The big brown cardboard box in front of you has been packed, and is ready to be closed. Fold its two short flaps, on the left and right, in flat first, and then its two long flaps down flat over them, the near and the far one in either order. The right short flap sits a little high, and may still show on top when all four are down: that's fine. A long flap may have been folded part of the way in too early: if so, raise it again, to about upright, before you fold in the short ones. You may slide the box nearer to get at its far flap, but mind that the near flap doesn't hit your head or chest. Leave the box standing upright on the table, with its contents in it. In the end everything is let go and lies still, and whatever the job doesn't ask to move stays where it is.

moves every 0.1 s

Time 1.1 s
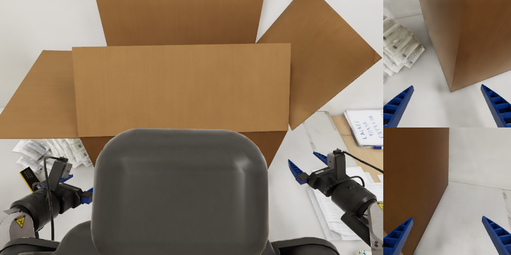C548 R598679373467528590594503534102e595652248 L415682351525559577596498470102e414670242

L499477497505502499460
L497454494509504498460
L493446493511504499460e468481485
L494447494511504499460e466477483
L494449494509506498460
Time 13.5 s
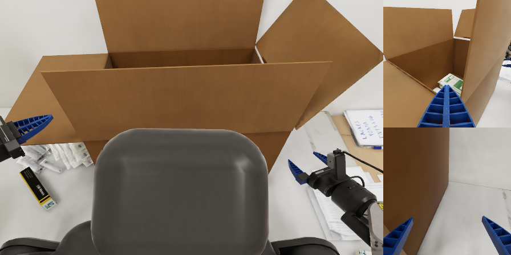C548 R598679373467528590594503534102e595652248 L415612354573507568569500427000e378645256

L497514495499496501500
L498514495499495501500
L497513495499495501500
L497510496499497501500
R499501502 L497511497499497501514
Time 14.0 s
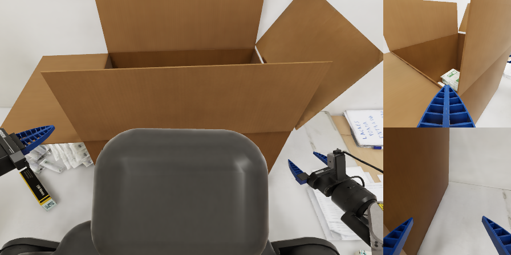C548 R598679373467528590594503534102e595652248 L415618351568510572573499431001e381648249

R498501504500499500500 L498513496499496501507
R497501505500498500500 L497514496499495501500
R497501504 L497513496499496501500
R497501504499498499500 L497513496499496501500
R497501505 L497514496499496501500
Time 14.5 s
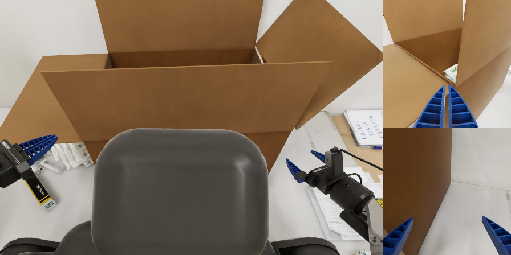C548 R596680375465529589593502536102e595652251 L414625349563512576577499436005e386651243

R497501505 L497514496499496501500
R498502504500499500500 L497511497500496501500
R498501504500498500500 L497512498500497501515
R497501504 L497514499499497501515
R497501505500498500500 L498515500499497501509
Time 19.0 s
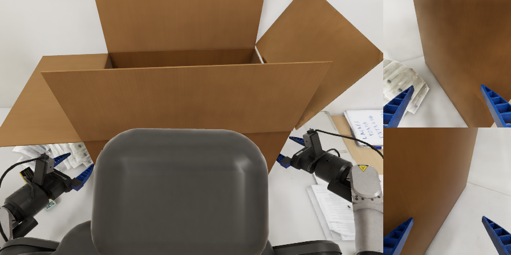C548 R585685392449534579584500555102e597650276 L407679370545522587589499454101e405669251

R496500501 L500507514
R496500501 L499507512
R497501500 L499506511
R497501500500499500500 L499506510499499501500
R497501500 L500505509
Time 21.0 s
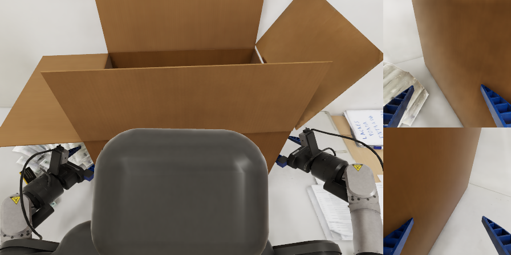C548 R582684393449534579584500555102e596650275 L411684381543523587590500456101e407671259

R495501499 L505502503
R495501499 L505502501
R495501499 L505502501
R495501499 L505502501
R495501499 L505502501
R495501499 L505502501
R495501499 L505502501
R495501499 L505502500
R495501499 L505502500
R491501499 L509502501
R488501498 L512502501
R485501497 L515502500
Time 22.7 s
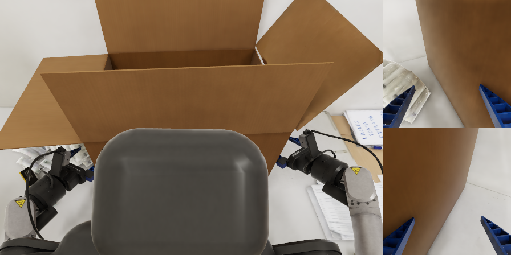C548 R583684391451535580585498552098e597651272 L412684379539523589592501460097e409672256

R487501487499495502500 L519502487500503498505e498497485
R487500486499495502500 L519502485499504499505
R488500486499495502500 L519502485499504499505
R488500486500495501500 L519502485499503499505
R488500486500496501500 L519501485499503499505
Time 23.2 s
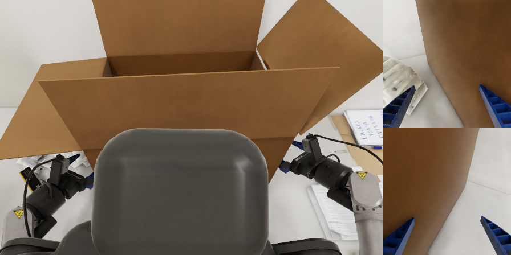C548 R584684386450535580584498554098e597651268 L413684373538523590592501461097e410670248

R487500486499496502500 L518501486500503499505
R487500486499495502500 L518501485500503498505
R488499485499495502500 L518501484499503498505e499494482
R487499486499495502500 L517500485499503499505e496492483
R488499486500495502500 L518500485500504499505
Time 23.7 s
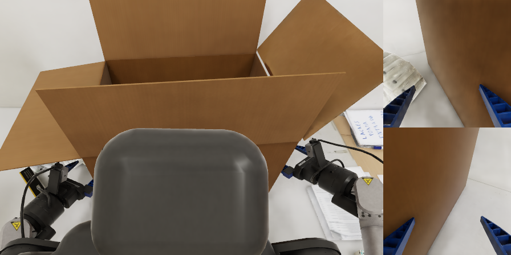C548 R585685381449535579584498555098e598650264 L414684365537523590593502462097e410668240

R488499487500495502500 L518500486500504498505
R488499487499496502500 L518501487500503498505
R487499490499496502500 L516500491500503499505
R487499491500496502500 L516500491499503499505e495493489
R487499490500496502500 L516500490499503499505e494492488
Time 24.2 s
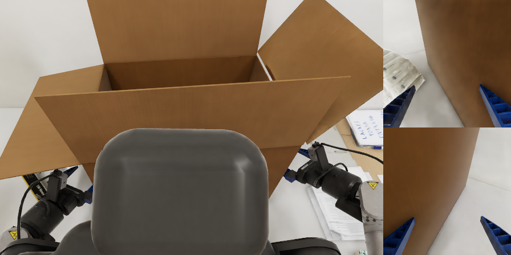C548 R585684378449535578583498556098e598650262 L415684360536523590593501463097e411666234

R487499489499496502500 L517500490500503498505
R487499489499495502500 L516500491500503498505
R487499491499495502500 L516500493500504498505
R487499491500496502500 L516500493500504499505e496494493
R488499491500496502500 L516500492500503499505e496493492
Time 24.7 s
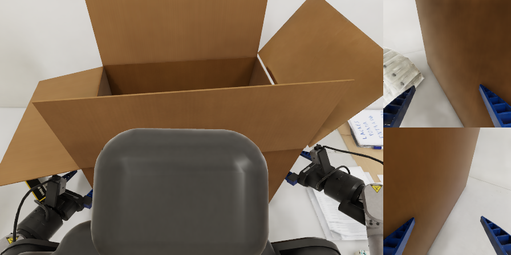C548 R586684375448535578582498556098e598650260 L416684356535523591593501464097e411664230

R488499491499496502500 L516500493500503499505
R488500492499496502500 L516500494499504499505
R488500492500496502500 L516500494499504498505
R488499492500496502500 L516500494500504498505
R488500492499497502500 L516500494500504499505
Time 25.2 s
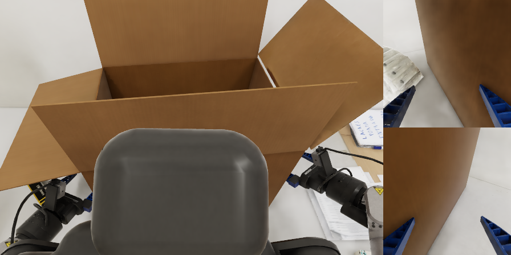C548 R586684373447535578582498557098e598650258 L416684354535523591593501464097e411662227

R487500493499496502500 L515500494500503499505e497495494
R487500493499496502500 L515500494500503499505e497494494
R488500492499496502500 L516501494499504499505
R488499491499496502500 L516501494499504499505
R488499492500496502500 L516500494500504498505
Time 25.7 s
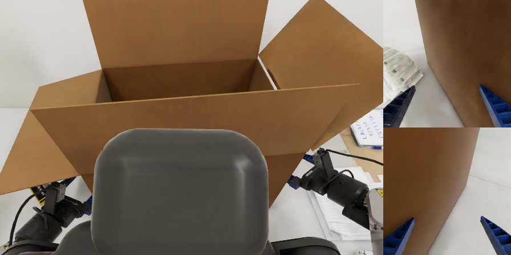C548 R587684372447535577582498557098e598650257 L416684351534523591593502464097e411660225

R488499492500496501500 L515500494500503498505
R487500493499496502500 L515500495500503498505
R487500495499496502500 L514500497500504499505e496497498
R487500495499496502500 L514500499500504499505e494497499
R487500495500496502500 L514501499499504499505
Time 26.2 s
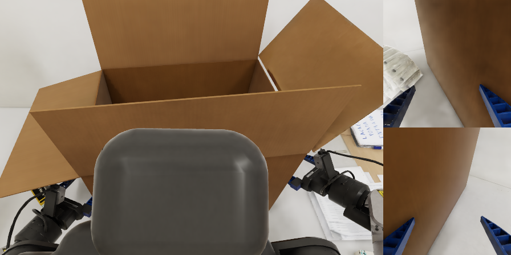C548 R587684371447535577582498558098e598650257 L417684350535523591593501464097e411659223

R487500495500497502500 L514500499499503499505
R500500500500500500500 L500500500500500500505
L500500500500500500505
R499500500 L501500500
L501500500
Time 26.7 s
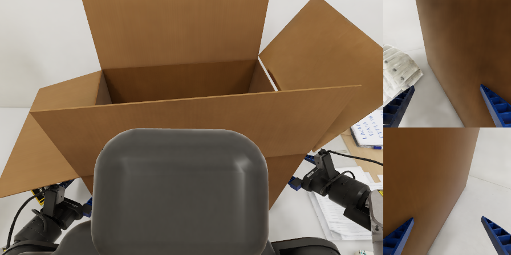C548 R587684371447535577582498557100e598650257 L416684350534523591594501465100e411659223

hold
R498500499
R498500499
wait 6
R500496499500500501460 L500499494501501500460
R503491500500500501460 L498498489502501499460
R507489501500500500460 L492499486502499499460
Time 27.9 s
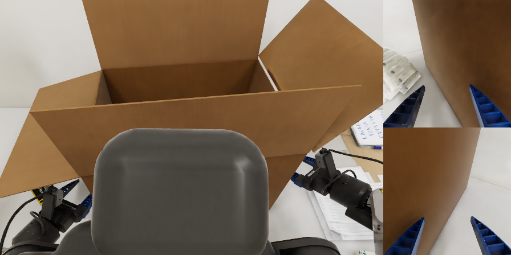C548 R587682371446534577581499558062e599649257 L417683347537520591593501462061e412658222

R507488501500500500460 L491500486503498499460
R507489502500501501460 L491499486503498499460
R507489502500501501461 L492499486502499499462e504493491
R507489501500500501476 L492500486502499499478e501491490
R507489501501500500494 L493502487
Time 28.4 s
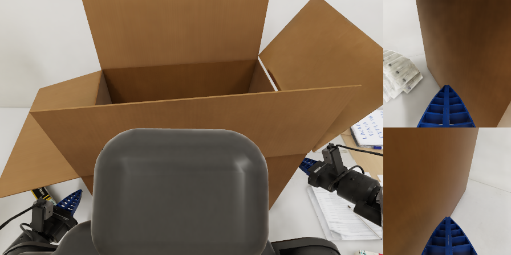C548 R589677371445533576581500559000e601646258 L414681341537514592593501463000e416656218

R508475500501500504500 L486487478505500497500
R508460499500499508500 L478471468510501496500
R510454499500499509500 L475461476510499495500
R509454498500498509500 L479453488509499494500
R509455498500498509500 L486449498508501493500e484489496
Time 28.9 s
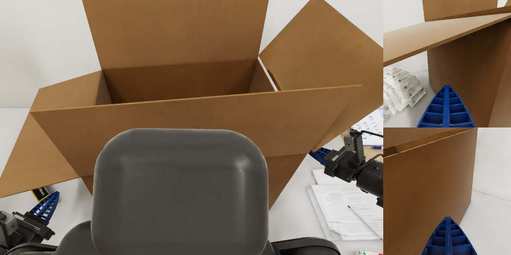C548 R592656369437524574578513562000e605640260 L406661331539495592592496461000e417654215

R509454499499498510500 L490448504507502494500e479489498
R509454499499498510500 L495448505505503494500
R509453499500498509500 L497446503504504494500
R508454498499498509500e511475508 L500446503503505494500
R508454498499497510500e511472508 L501446504503505494500
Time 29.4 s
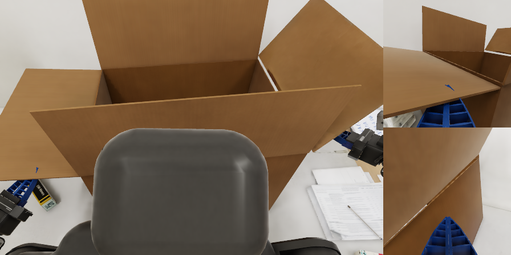C548 R595632368430512570570528566000e610630265 L405633333545482587587487453000e406648216

R505458499497496508500 L509449510501508494500
R501457502497497507500 L516452517498510495500e465487514
R488459506499496503500 L526459525496511498500e458483521
R477466510500494499500 L531466530495511500500
R479479509501496498500 L523481522495508501500
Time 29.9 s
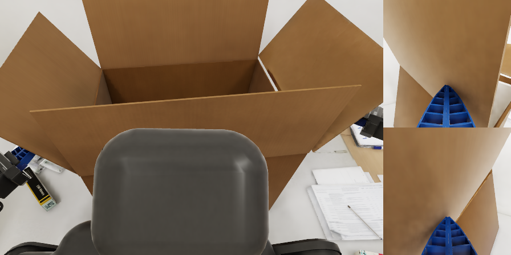C548 R590613370423509564562535570000e613620271 L417612343559484579576477439000e388639224

R486488506501498498500e503485501 L513493514497503502500
R489494504500498498500e503485499 L507497512497501502500
R490497504500499497500 L509498511497502502500
R490496504501499498500 L509497511498502502500
R490494504500498498500 L509497511498501501500
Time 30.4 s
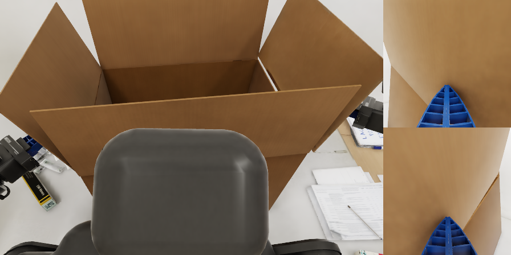C548 R584610372422511561561532572000e614615272 L422610349562489577574476437000e380632230

R490494505 L509498512497501501500
R491494504501499498500 L508499510498502502500
R490496503501498498500e501489501 L507499510498501502500
R489496504500498498500e501488502 L506500512497500502500
R490499505499499497500 L508501512497501503500
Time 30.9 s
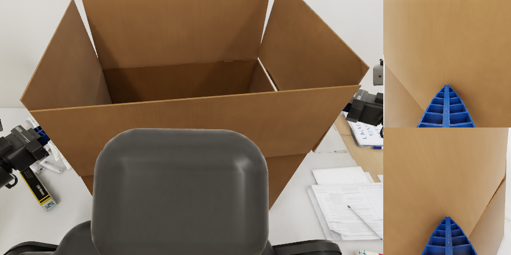C548 R579608374420513559560530574000e614611274 L427609354565494576573475436000e375625236

R489498505500499497500 L508501512497501502500
R489497504500499497500 L507500512497501502500
R489497504500498498500 L507500512498501502500
R489497504500498498500 L507500513498501502500
R490498504500499498500 L507500512497501502500
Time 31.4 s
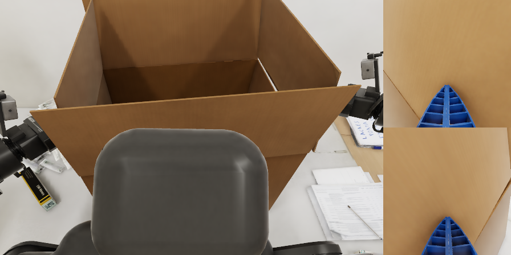C548 R574607376419517557559528576000e614609276 L432609359567500574572474435000e370618244

R490499504501499497500 L506501511497500503500
R489501504500498497500 L506502512498500503500
R488502504500498497500e499491504 L506503513497500503500e495488515
R489502504500499497500e499491503 L506504513497500503500
R489503504499499496500 L507503512498500503500
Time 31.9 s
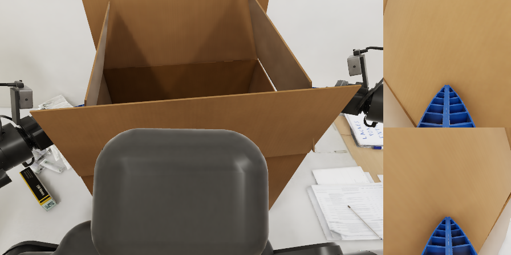C548 R568608378419522554558525577000e613606278 L437610365568508573572474436000e368610251

R489502504500498497500 L507504512497500503500
R489501504500498497500 L507504513497500503500
R490501503500499497500 L505503512497500503500
R491503502500499497500 L505505511497500503500
R491506502500498497500 L504506511497499503500
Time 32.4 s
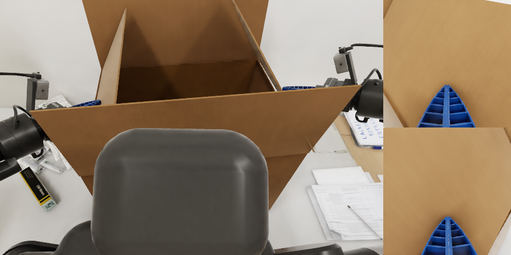C548 R563609380418527551557522579000e613605281 L441613370568515572573474436000e367602259

R491507502500498497500 L505508511497499503500
R491507502500498498500 L505508512497500503500
R491507502500498498500 L505508512496500503500
R490508502500499497500 L505507512497499504500
R490507501500499497500 L505507512497499504500
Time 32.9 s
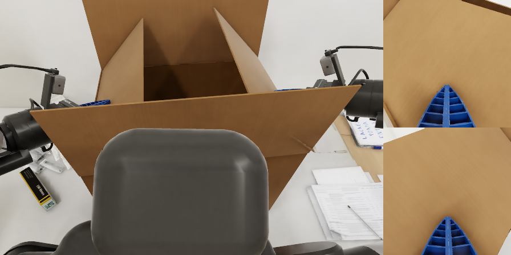C548 R559613380418531549556520581000e612605283 L445617375567524570574474438000e368593267

R492506501500498497500 L504506510497499503500
R494507501 L503508510498499503500
R495509501500499498500 L502510510498499503500
R495512500500499497500 L502512509497499504500
R495511500500499497500 L502512509496499504500
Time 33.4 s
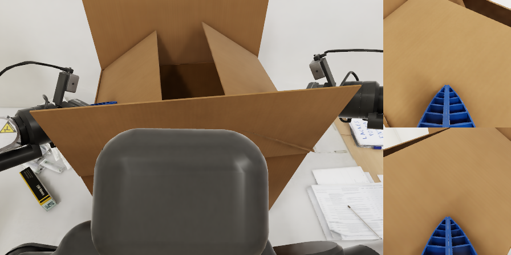C548 R556618380419535546554517582000e611606285 L448622379565532569576474440000e371587274

R495512500500499497500 L503510509497500503500
R495512501500498497500 L502510510497500503500
R495511501 L502511510497499503500
R496508501500499498500 L501511508498499503500
R498509500 L500510506498499503500
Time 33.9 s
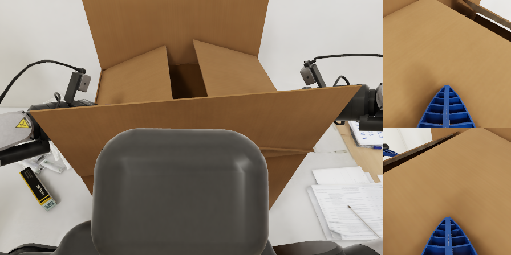C548 R553623380419539544553515583000e611607286 L450628382563539567577475442000e373583280

R498508500500500498500 L499509506498499503500
R499509501 L499508506499499502500
R500508501500500499500 L499507505499499502500
R500508501500499498500 L499508504498499502500
R500507501 L499506504
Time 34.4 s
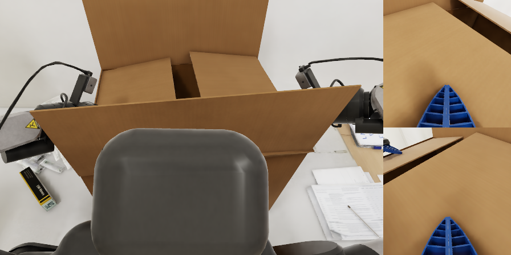C548 R553627380420542543552514584000e611608286 L450633384561544566579475443000e375581284

R500505501 L498505504499500501500
R500505501 L498504504
R500505501500500499500 L499503504500499501500
R500504501 L499504504499499502500
R499503501500500499500 L500504503
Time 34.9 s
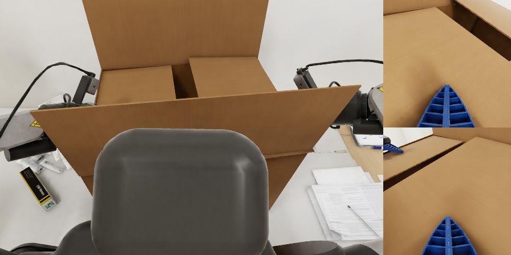C548 R553630380420543542552513584000e611609286 L451635384560547565579475444000e377580286

R499504501 L499503503
R499504501 L499504503500499501500
R500505500499500499500 L499504503499499501500
R500506500 L499506503
R500508500499500498500 L498507502498500501500
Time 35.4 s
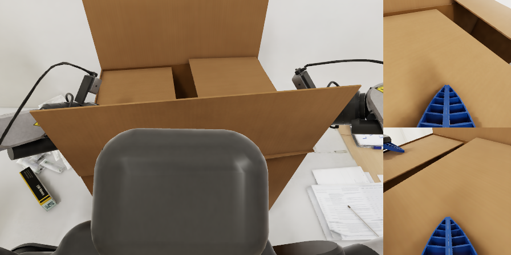C548 R552630381420543542552513584000e611609287 L451636386560547565580475445000e378579287

R500509500 L498509501
R501511499 L498510501498500502500
R501511499 L498511500498499502500
R501511499 L497511498498499502500
R501511499 L497511497
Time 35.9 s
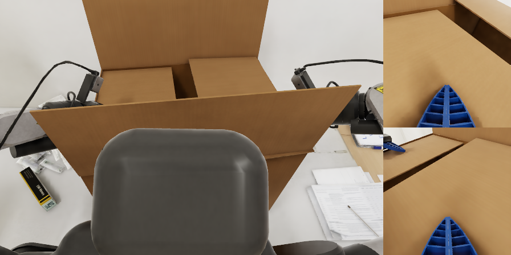C548 R552630381421543543552512585000e611609287 L451636387559547566580477445000e379578289

R501511499 L497510497
R501511498 L497510497
R501511498 L497511497
R502511498 L497511497
R502511498 L497510497
R502511498 L497510497
R523497500498505502500 L490495506497496494500
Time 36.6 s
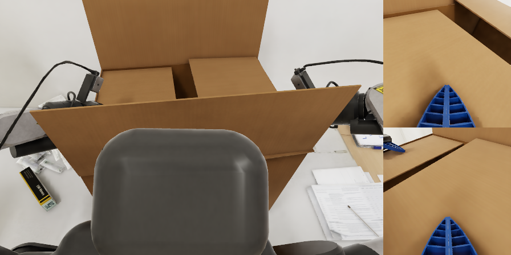C548 R553630381421543543553513584000e611608286 L451636387559548565580475446000e379578288

R543484503498509506500 L483479515497491488500
R539485503499509505500 L482479516499492490500
R523492500500506503500 L490486510501496495500
R516497498499505502500 L491493507500496496500
R515496498499505502500 L492492508500496496500
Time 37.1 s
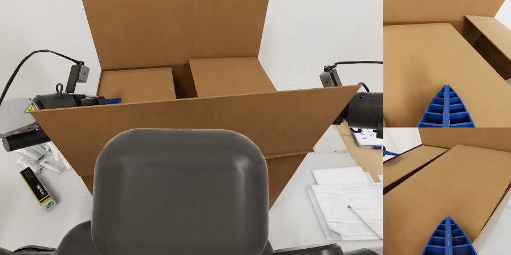C548 R567625380423538551561519577000e613606280 L446630392558543569581462455000e377580287

R515496498500504502500 L491492508500496496500
R515497498500504502500 L491492508500497496500
R516497498499505502500 L491492508500497497500
R514497498499504502500 L492493507500497497500
R512498495500504502500 L492494507500497497500
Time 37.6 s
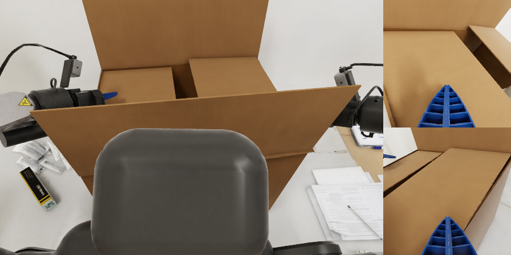C548 R573623378425535556564522573000e614605275 L443626395558540571580456460000e377581287

R512498492500505503500 L491495508500496497500
R511500490499505503500 L491495509500496496500
R511500490499505503500 L491495510500496496500
R511499490500505503500 L490496510500497496500
R512499490500504503500 L492495510500497496500
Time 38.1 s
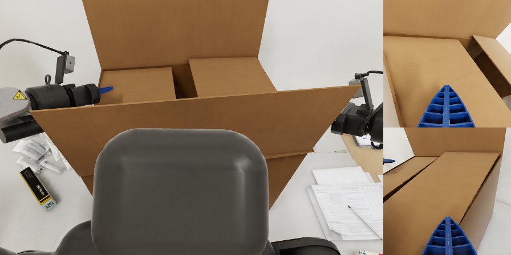C548 R578622372427531561569526568000e615606266 L440624399557537574579449465000e376582288

R512499490499504503500 L491496509499496497500
R508499493499504502500 L494497507500497498500
R507499492500504502500 L494497508500498498500
R508499490500504503500 L493497509500497497500
R510499489500504503500 L492497510500497497500
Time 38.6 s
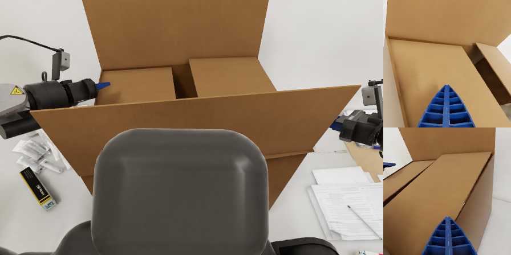C548 R582621367430528566571530563000e615609259 L437623403555535576577444469000e377583289

R510499489500504503500 L491498510500497496500
R509499489500504503500 L491497510500497496500
R509499488500504503500 L492498509499496497500
R509498488500504503500 L493497509499497497500
R508499490500504503500 L493497509500497497500
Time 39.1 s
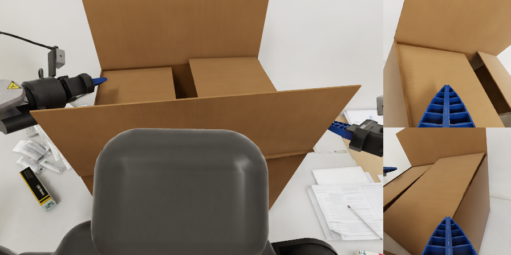C548 R586621361433524570573534559000e614614251 L434622407554533578574438474000e377584291

R506499489501503502500 L492498509500497497500
R506498488501503502500 L492498509500497497500
R505498487500503502500 L492498510500497497500
R505498486500503502500 L492498510500497497500
R505498486500503502500 L492497509500497497500
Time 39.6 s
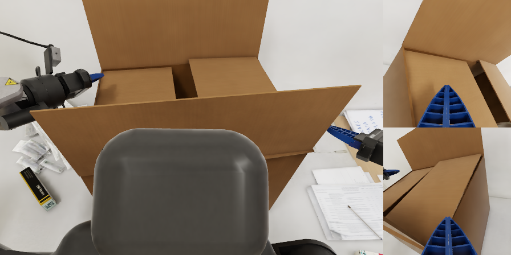C548 R588620354435521573575536556000e611617243 L431621411552530580571433479000e377586293

R505498487500503502500 L492497509500497496500
R505498487500503502500 L492497509500497496500
R505498487500503502500 L492499509500497497500
R503498487501502502500 L493498509500497497500
R501498486501502502500 L493498509499497497500
